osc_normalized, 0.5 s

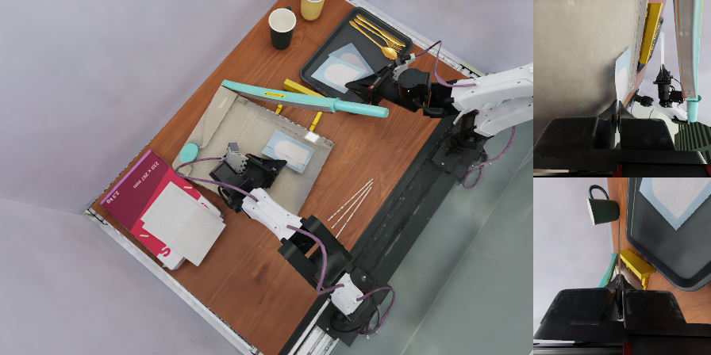R 367 -200 116, 91 -9 -40, -40 -3 -92, 2. L 393 108 63, 11 -86 -50, 8 -50 86, 1. Camera 268 330 954, 14 -18 -97, -78 -62 0

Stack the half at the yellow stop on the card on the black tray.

[0.044, -0.384, -0.122, 0.052, -0.026, -0.283, 1.00, 0.000, 0.000, 0.000, 0.000, 0.000, 0.000, 1.00]
